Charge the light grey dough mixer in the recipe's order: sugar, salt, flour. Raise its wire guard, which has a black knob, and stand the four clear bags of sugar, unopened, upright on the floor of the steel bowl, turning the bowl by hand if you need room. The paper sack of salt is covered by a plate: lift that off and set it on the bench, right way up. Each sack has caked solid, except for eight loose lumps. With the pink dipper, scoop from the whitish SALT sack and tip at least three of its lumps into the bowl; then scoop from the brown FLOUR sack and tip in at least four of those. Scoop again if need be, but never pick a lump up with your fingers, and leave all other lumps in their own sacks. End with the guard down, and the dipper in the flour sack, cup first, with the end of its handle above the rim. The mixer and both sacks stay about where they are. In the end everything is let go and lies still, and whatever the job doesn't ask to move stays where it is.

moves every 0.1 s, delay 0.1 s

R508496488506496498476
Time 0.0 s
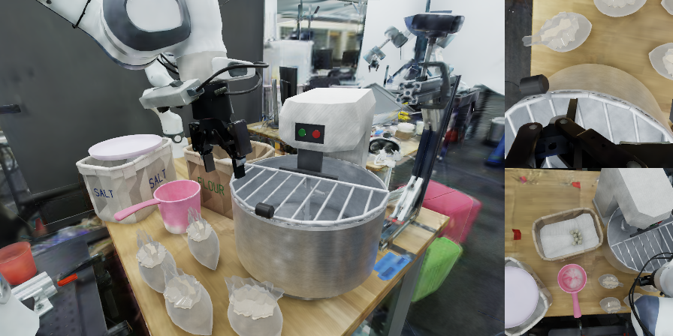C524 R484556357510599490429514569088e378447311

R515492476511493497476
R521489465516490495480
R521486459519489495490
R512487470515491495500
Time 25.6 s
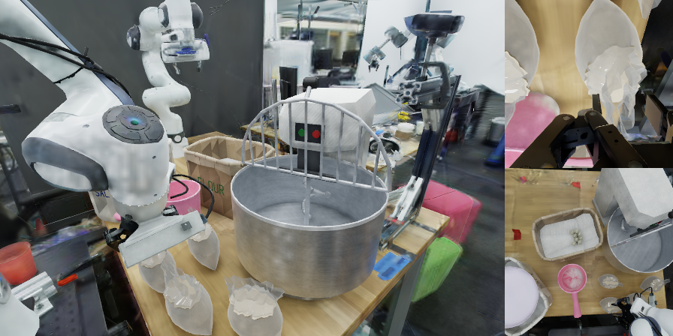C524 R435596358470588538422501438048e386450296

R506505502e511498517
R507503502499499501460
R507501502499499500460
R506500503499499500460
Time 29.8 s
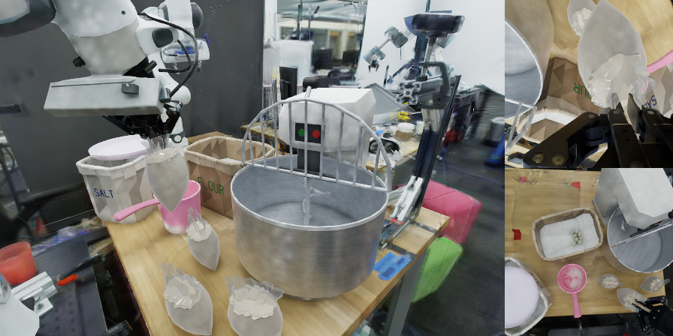C524 R454537362500588548400498504014e345463283

R553479507500522498490
R558486509499521498490
R562488510499521498490
R565489511499522498490
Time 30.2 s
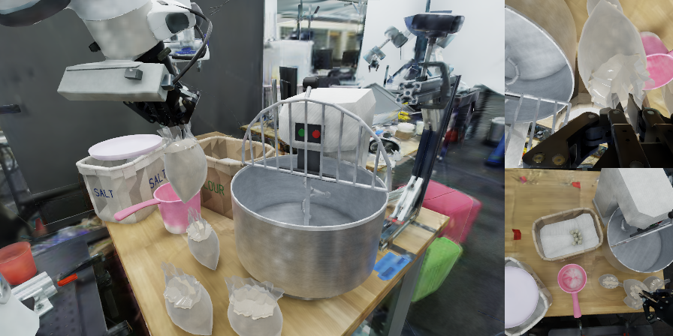C524 R464535364509587548403497522014e349459288

R566489511499522497490
R566488511499522497490
R566488511499521497490
R566487512499521497490
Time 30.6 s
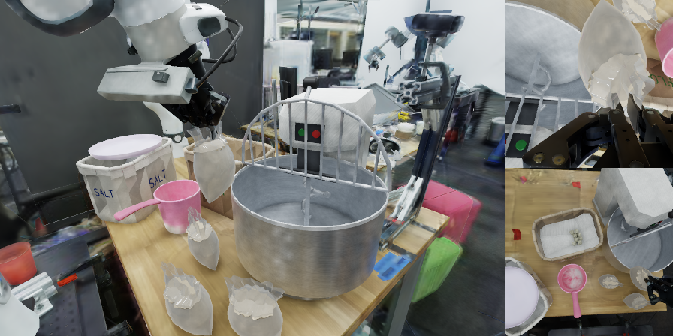C524 R479536366517588544409497540014e359453296

R566487512500521497490
R562496513500519497490
R558506513500517496490
R553512513500515496490
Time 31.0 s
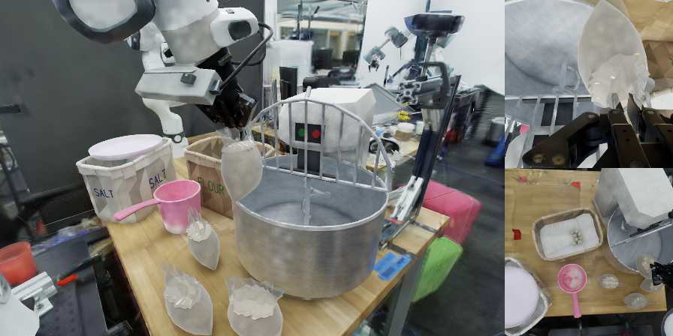C524 R493538368524589540417497556014e370449304

R543520512501511496490
R535525511501507497490
R526537508500504498490
R518534503499502498490
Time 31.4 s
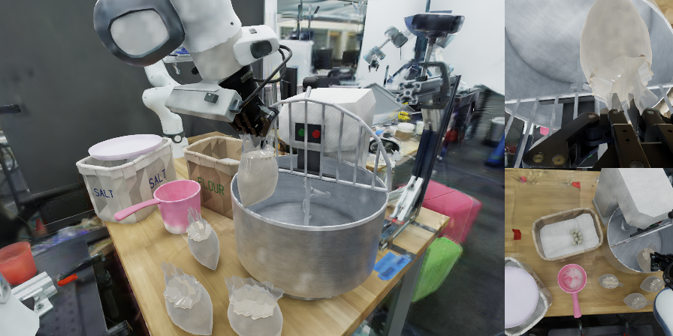C524 R503544372529587539423497564014e380448311

R512544500497501499490
R507554497496500500490
R503564495496499500490
R499560492495499501490
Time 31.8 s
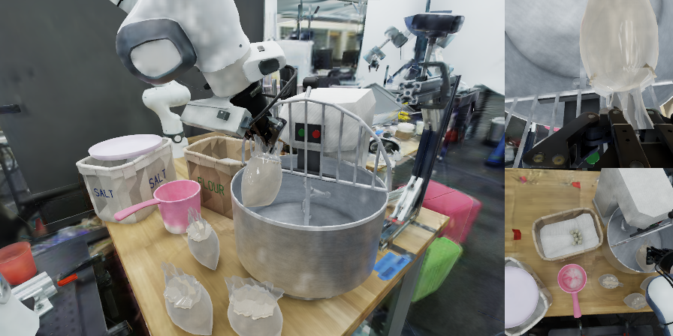C524 R507549376532586540424498565014e386448315

R500500500500500500490
R500500500
R497495497
R497495496
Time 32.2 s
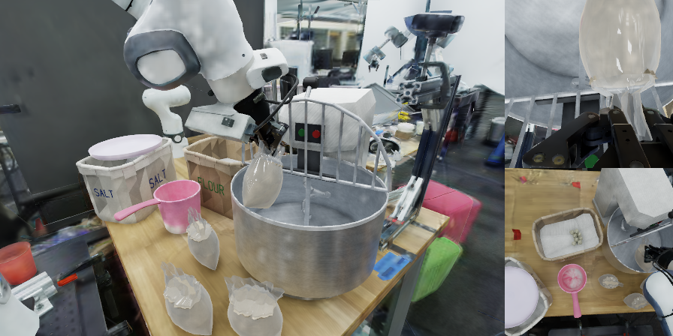C524 R509551377533585541424498565014e388448316

R497495496
R497495496
R497495496
R497495496
R497495496
R497495497
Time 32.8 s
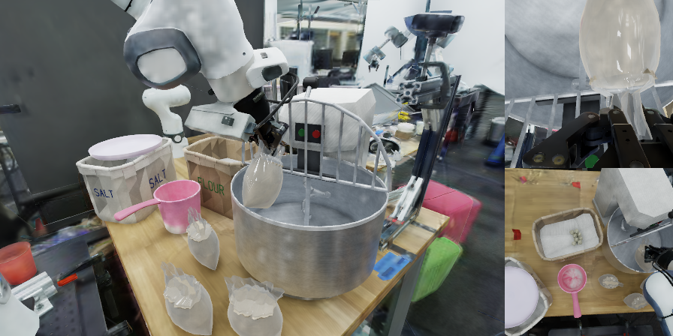C524 R508551377532586540424498565014e388448316

R498496498
R499497499
R499498500
hold
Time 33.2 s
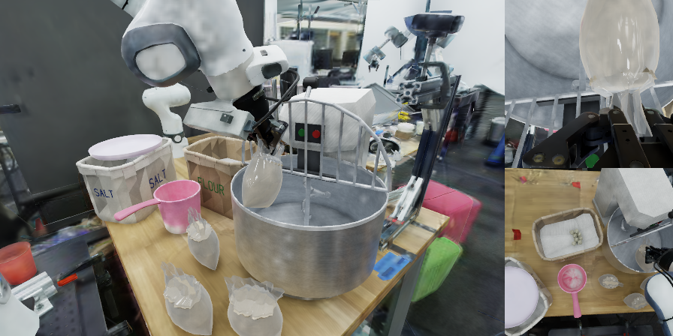C524 R508550376532586540424497565014e388448315

hold
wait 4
R510495499
R519490498
R531491493
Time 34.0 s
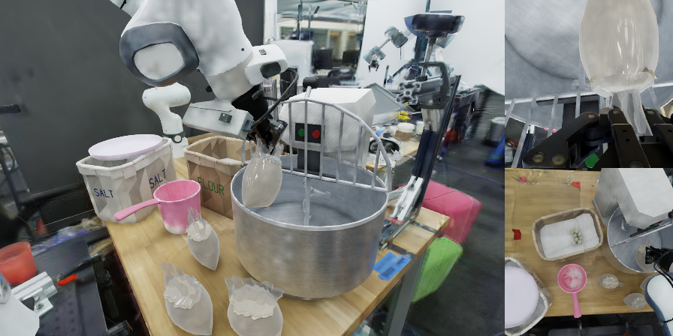C524 R508550376532586540424497565014e387448315

R542491489
R541503491
R537515495
R526523500
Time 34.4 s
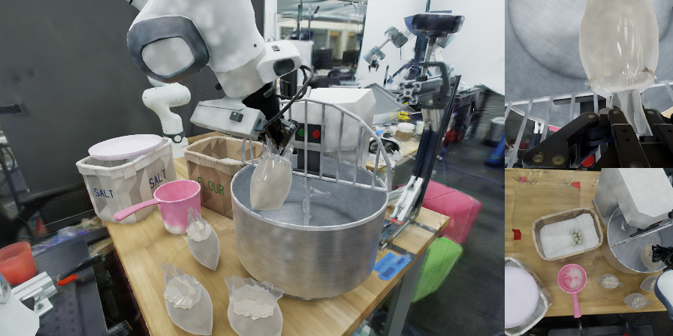C524 R513550371532586539426497567014e390448316

R519525502
R512521498
R508519493
R504515488
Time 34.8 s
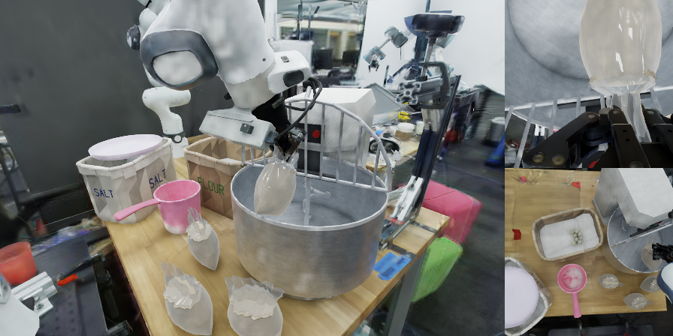C524 R516553372532586541425496566014e393449318

R501512484
R498507481
R496503478
R492498474
R489495471
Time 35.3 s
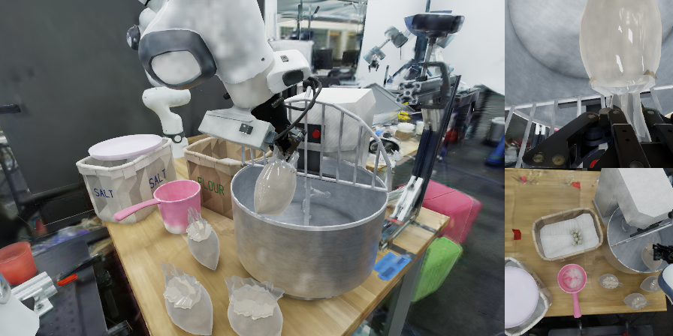C524 R515552371532585542425496566014e392448317

R486493469
R484492469
R485494472
R487497476
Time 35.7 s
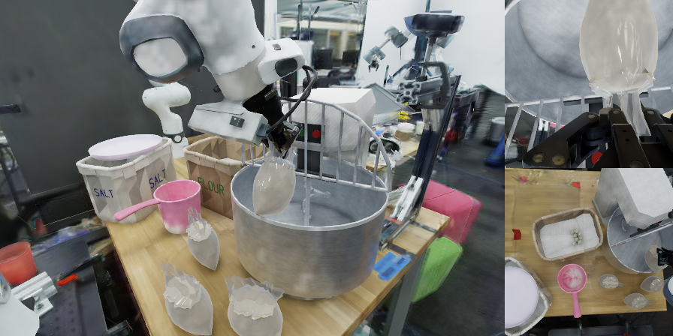C524 R512548366533585541425498566014e387448313

R490500480
R492502482
R493502483
R495503485
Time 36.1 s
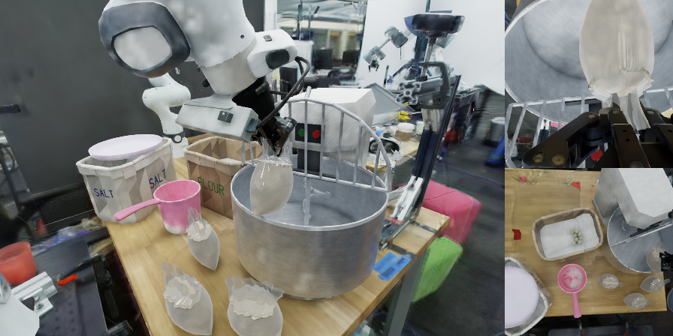C524 R509546362533585541424498565014e383448310

R496505487
R498506489
R499506490
R500506490
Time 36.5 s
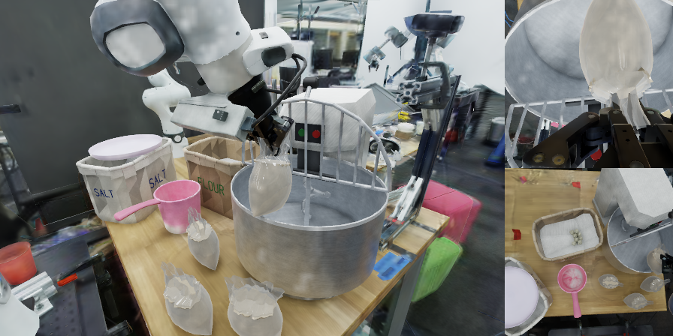C524 R508545361533585541424498565014e381448309

R500507491
R501507491
R501507492
R501507492
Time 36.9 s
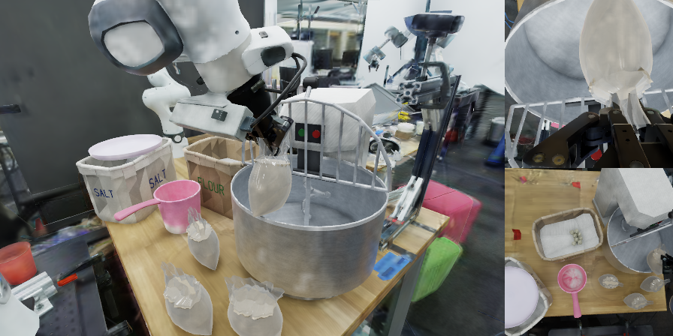C524 R508545361533585541424498565014e381448308

R502508493
R502508493
R502508494
R502508494
R502508494
R502508494
R502508494
R502508494
R501498495499500500490
R500488497500500500490
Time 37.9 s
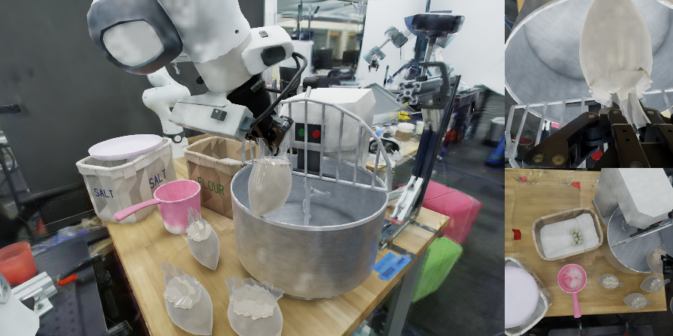C524 R508545360533585541424497565014e380448308

R502482507
R505478517
R511481534
R516483549502500498490
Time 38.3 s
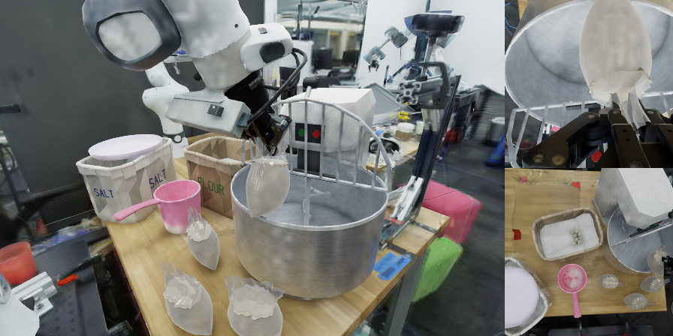C524 R507544360531586540425497566014e380448308

R518484548503500497490
R519499543503500496490
R518513535503500495490
R516526529504501495490
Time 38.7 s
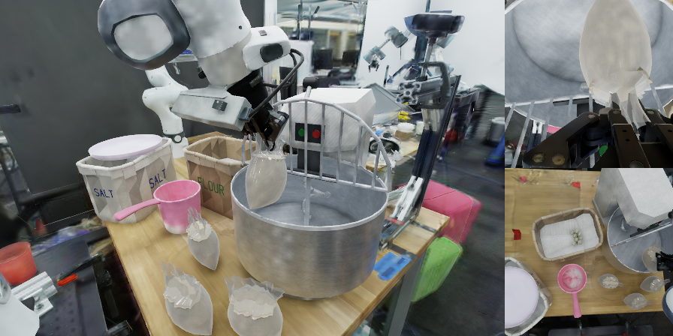C524 R507545367530587540424496565014e382448310

R513533525504500494490
R511535521504499493490
R510533519503499493490
R510529518502499493490
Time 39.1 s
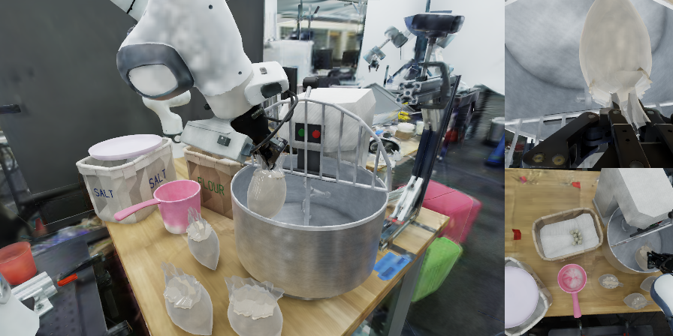C524 R507558371531585542424495565014e389448315

R510527517502499493490
R510526517502500492490
R510526517502500492490
R511526518501500493490
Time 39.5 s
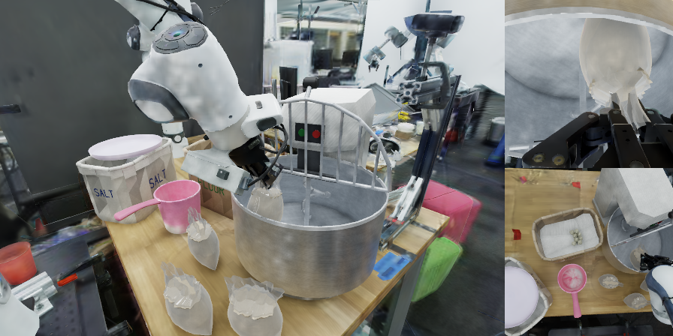C524 R505570372532584544424495565014e396449321

R513526519500500493490
R515526519500500493490
R519517532499500493490
R521508542499500494490
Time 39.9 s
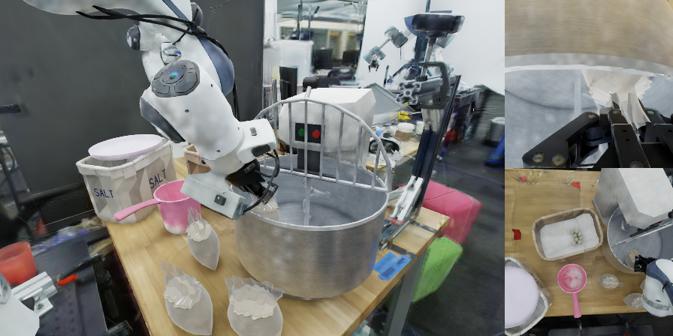C524 R503580374533583545424495564014e401451328

R520500542499500494490
R519495543499501494490
R517494539500501495490
R516493536500502495490
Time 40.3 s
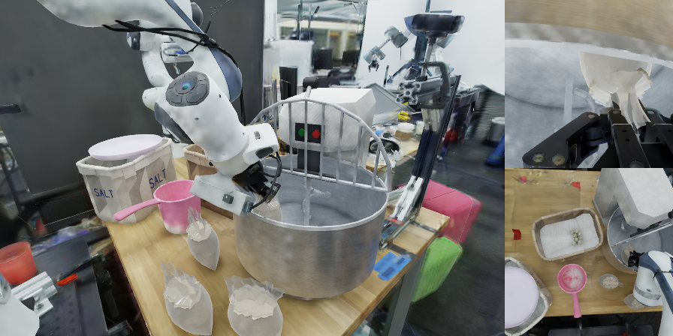C524 R505583382533583545422497563014e405454334

R515493533500503496490
R514493529500503496490
R513496526500503496490
R512498524500503497490
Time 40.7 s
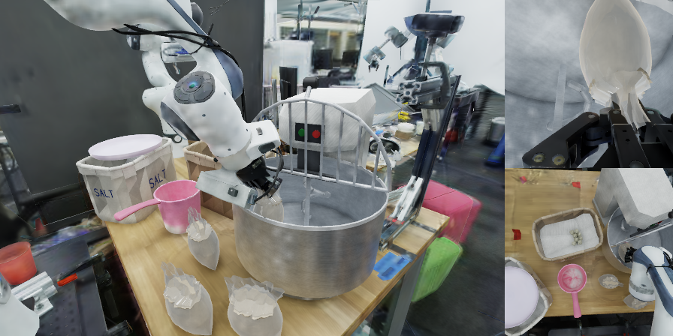C524 R507583387534582545422498562014e406455336

R511500522500503497490
R510502520501503497490
R509505518500503497490
R508505517500503497490
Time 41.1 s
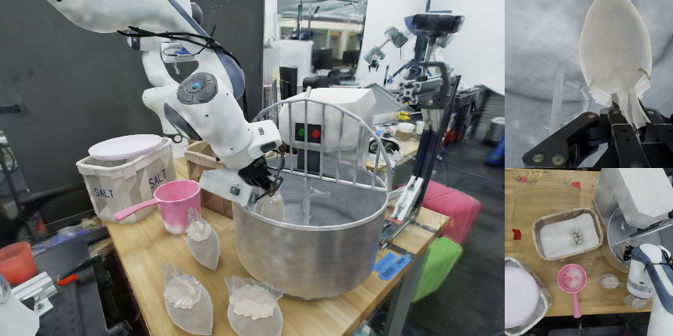C524 R508583389534582546423497563014e407455338

R508506516499502497490
R507506516499501496490
R507506516498500496490
R507506516498500497490
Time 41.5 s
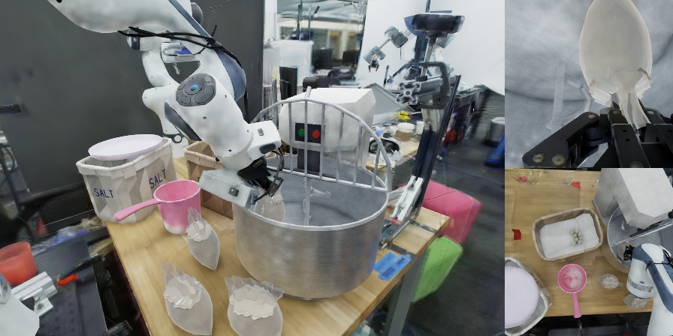C524 R508583389535581546424497564014e407456338

R507506516498500497490
R507506514498501498490
R505507510
R502508506
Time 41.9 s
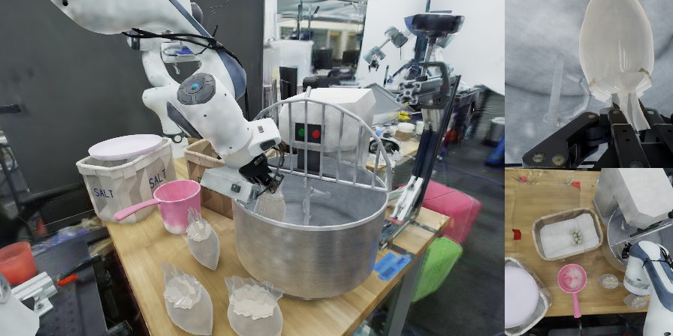C524 R509583392537581545423499564014e408456340

R501508503
R500508502
R500508501
R500508501
R500508501
R500508501
R500508501
R500508501
R500508501
R500508501
R501510503
R503511505
R504513507
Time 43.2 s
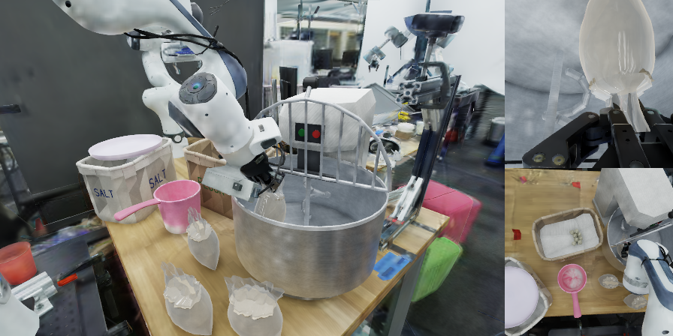C524 R510583393537581545423500564014e408457340

R504513506
R502516505
R501518503
R499518501
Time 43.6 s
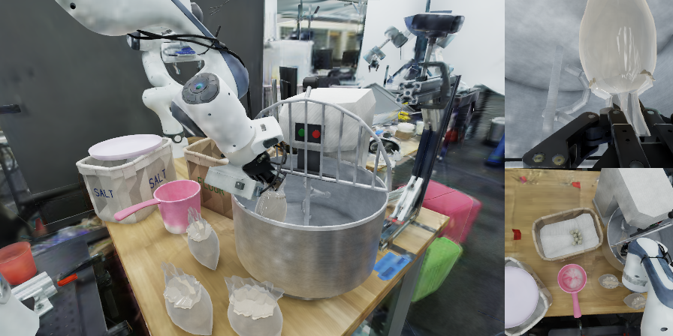C524 R511582394538580546423500564014e409457341

R498518500
R497518499
R496519498
R496519498
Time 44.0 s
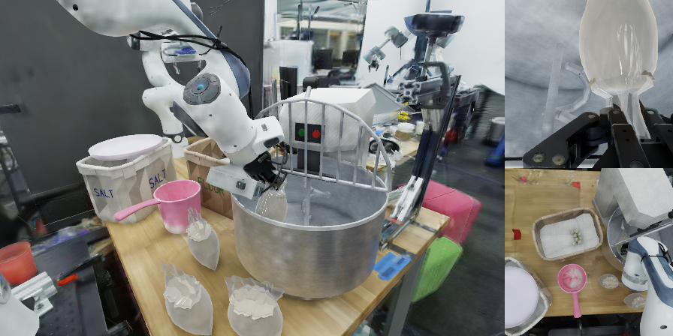C524 R512582395538580546423500564014e409458342

R496519498
R495519497
R495519497
R495519497
R495519497
R495519497
R495519497
R495519497
R495512495498500502490
R494505494497500502490
R491505490497500503490
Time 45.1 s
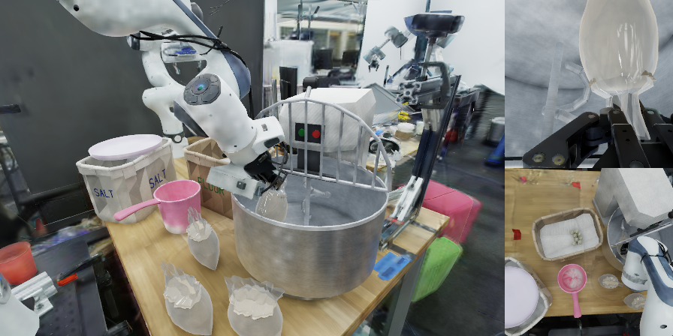C524 R512582395538580546423500564014e409458342

R488506485497501503490
R485506482497502503490
R483507479497502503490
R481507477497502503490
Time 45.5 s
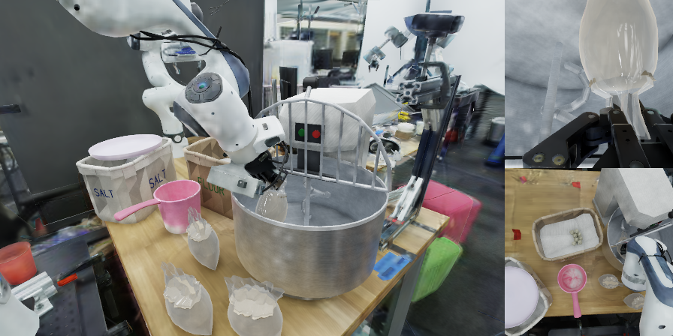C524 R512582395538581546423500563014e409458342

R480507476497502503490
R480507475497501503490
R480506475497501503490
R481506477497501503490
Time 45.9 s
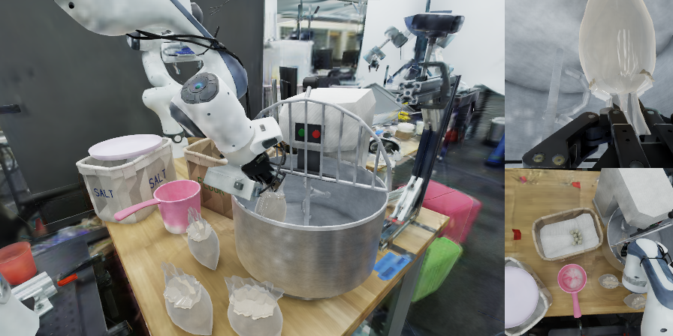C524 R510583393537581545423500564014e408457341

R483505479497501503490
R485505481497501502490
R487505483498501502490
R488504484498502502490
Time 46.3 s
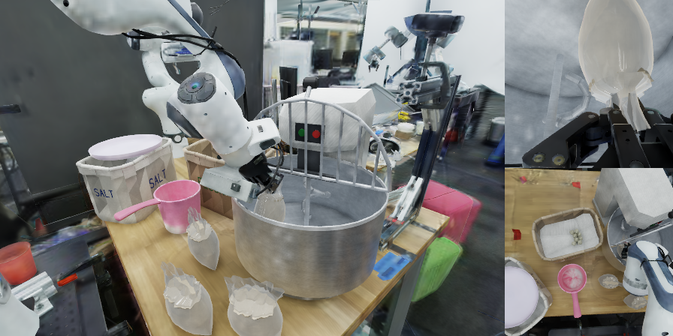C524 R509583392537582545423500564014e408456340

R488504485498502502490
R489504485498501502490
R490504487498501502490
R493503490
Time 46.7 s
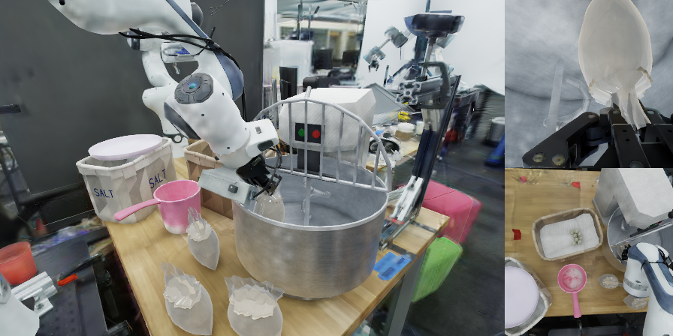C524 R507584390536582544423500564014e407456339

R496502495
hold
R501499501
R502499502
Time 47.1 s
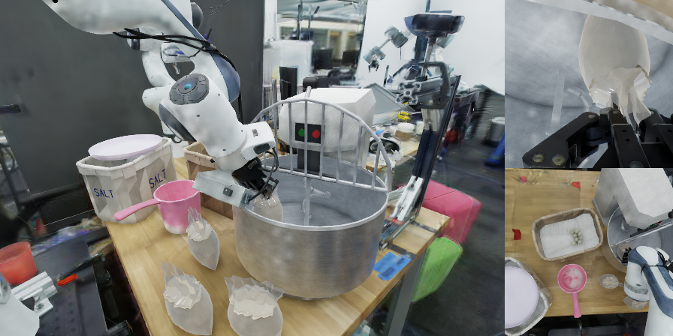C524 R505585387535583543423500564014e406455338

R503498503
R503498503
R503498503
R503498503
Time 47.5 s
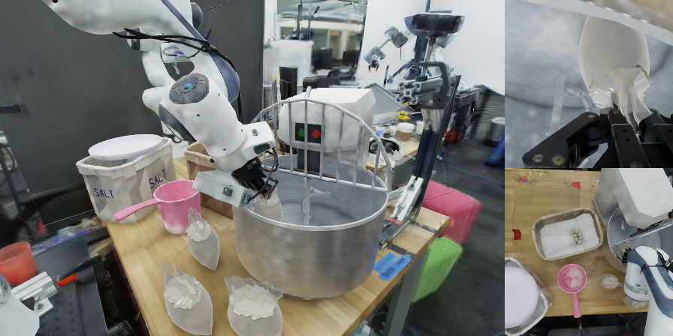C524 R505585387535584542423500564014e406455338

R503498503
R503498503
R503498503
R503498502500500499521
R503498502500500499521
R503498502501500499521
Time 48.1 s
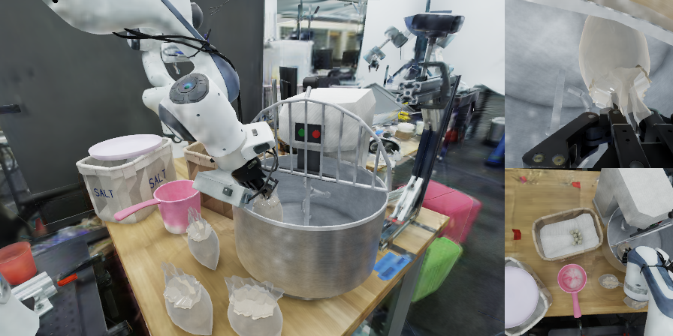C524 R505584387535584542424500564018e406455338

R501500503501500500512
R500501502
R499502502
R499502502
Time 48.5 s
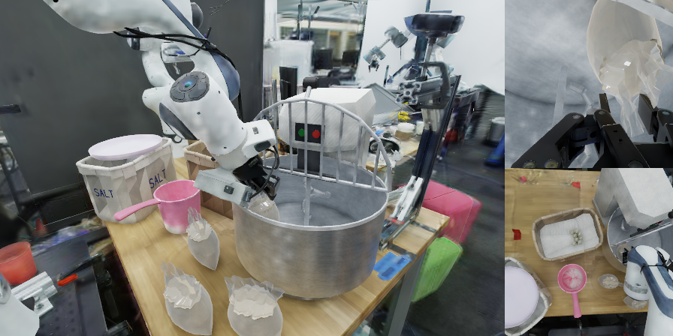C524 R506584387536583542424501565035e406455338

R499502502
R499502502
R499501502
R499500502
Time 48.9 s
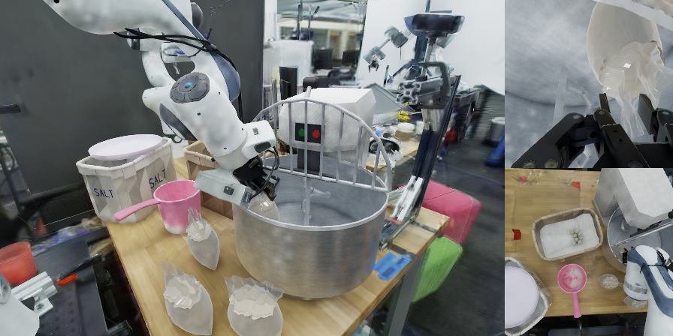C524 R506584387536583542424500565035e406455338

hold
R495488496
R490477489
R485466484
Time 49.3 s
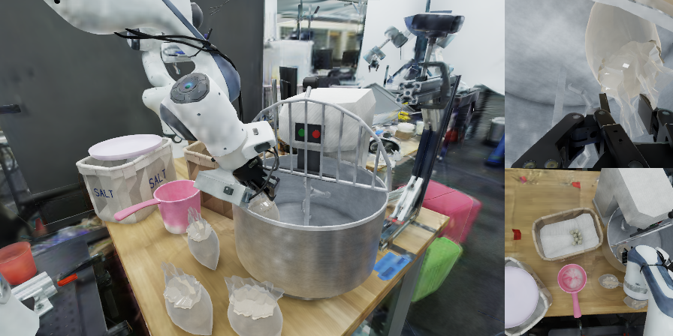C524 R506584388536583542424500565035e406455337

R479459478
R471455472500493500513
R466455468499486500513
R462458465499480501509
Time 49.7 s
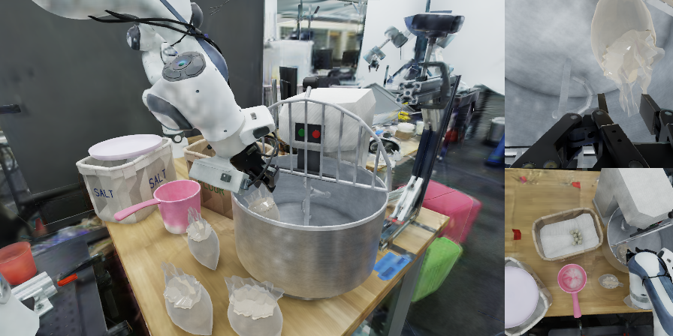C524 R505575384535584542421502562043e400451329

R460461465499476501500
R459466464499474501500
R460469464498473501500
R460476464498472500500
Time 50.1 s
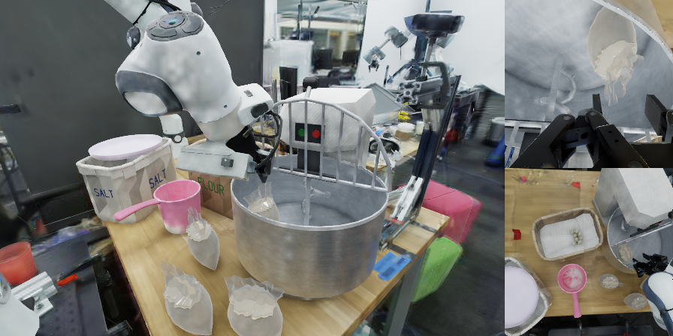C524 R498564375524585548409502542048e390448315

R460482463497471499500
R461495462497470499500
R461504462497470499500
R463513463496470499500
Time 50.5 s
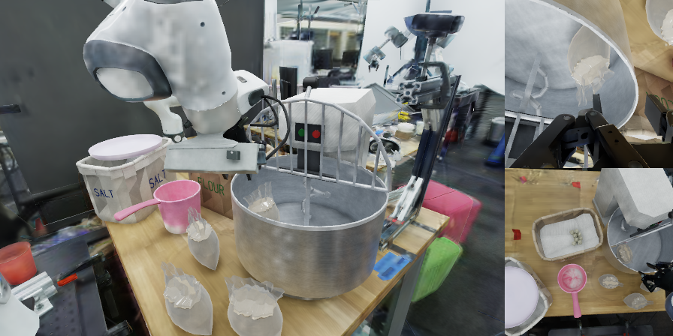C524 R489560365510585551401502516048e382448305

R464518463496470499500
R466521464496470499500
R467522464496470499500
R468524464495470499500
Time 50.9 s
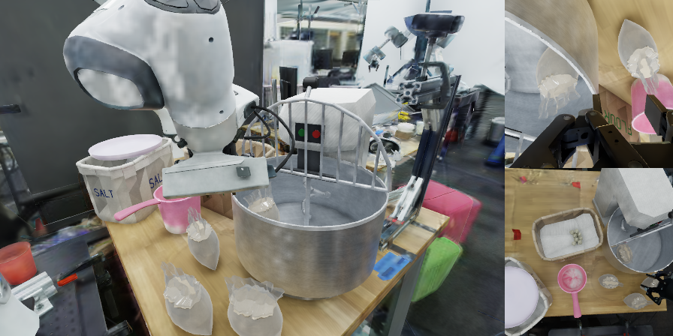C524 R480564356495586550401502487048e382448302

R469526463495470499500
R470527463495470499500
R470528462495470499500
R471526464495472500500
